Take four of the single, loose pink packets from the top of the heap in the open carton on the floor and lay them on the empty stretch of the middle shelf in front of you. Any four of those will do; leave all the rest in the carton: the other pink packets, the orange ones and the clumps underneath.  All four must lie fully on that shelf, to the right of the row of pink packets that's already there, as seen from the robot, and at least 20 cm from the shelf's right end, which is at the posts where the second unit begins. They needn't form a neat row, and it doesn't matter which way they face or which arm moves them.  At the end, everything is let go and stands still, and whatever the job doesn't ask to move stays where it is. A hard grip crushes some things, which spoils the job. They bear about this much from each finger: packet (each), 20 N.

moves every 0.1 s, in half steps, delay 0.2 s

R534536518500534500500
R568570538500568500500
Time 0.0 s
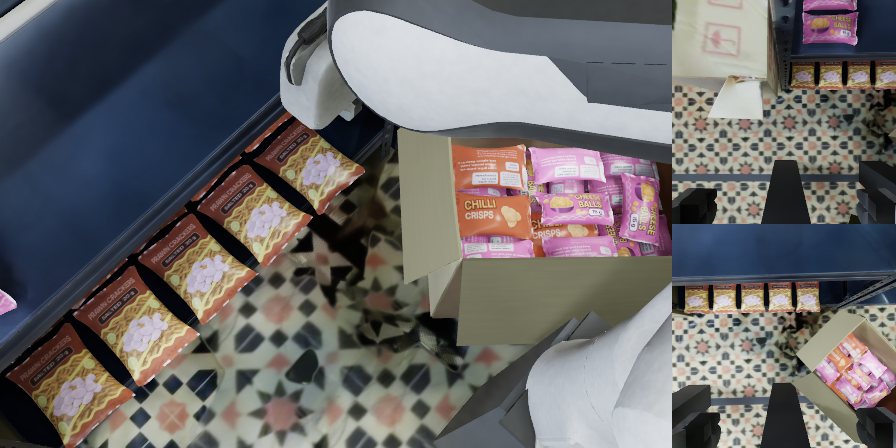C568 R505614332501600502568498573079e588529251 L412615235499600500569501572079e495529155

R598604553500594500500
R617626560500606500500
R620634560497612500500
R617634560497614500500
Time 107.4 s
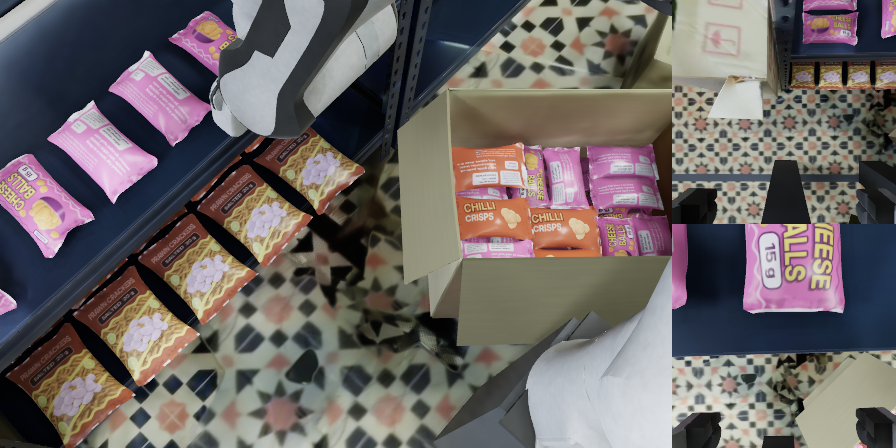C568 R480679367501600500568499573078e533541316 L412615235499600500569501572079e495529155

hold
R497502500
R497506502
R497506502
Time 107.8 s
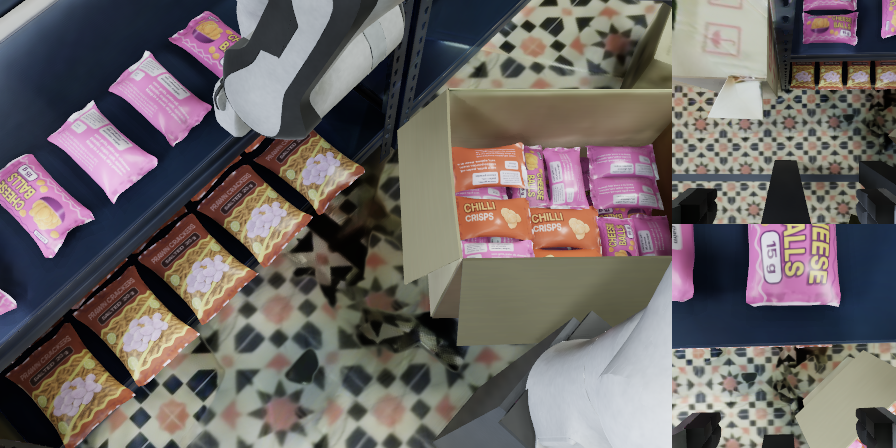C568 R481677366500600500568499574078e534539315 L412615235499600500569501572079e495529155

R497506502
R497506502
R497506502
R497506502
R497506502
R497506502
R497506502
R497504502
R498504504
R498502504
R496502505
R498500504
hold
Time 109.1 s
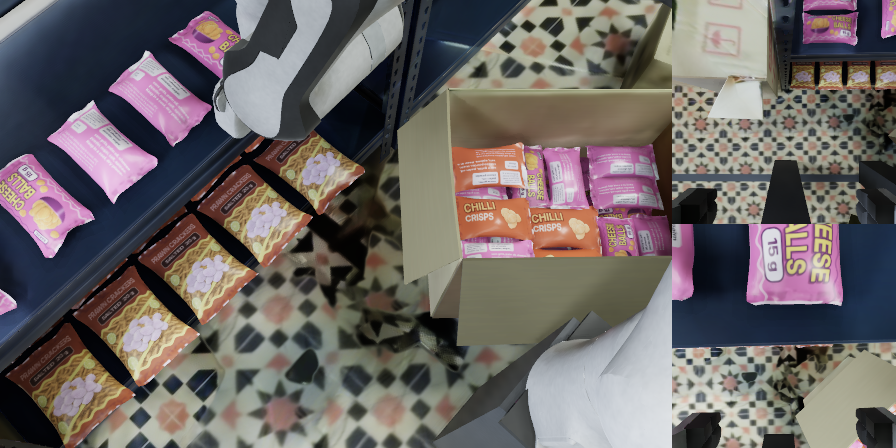C568 R480678366501600500568500574078e534540315 L412615235499600500569501572079e495529155

hold
hold
hold
hold
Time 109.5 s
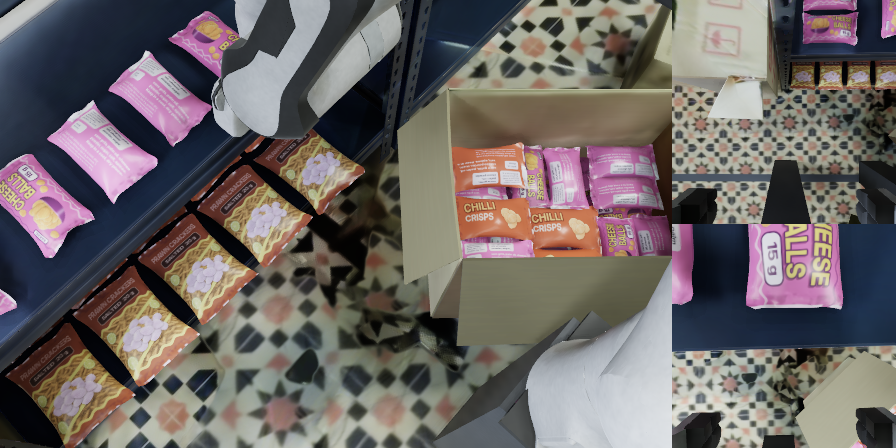C568 R480678367500600500568500574078e533540315 L412615235499600500569501572079e495529155

done
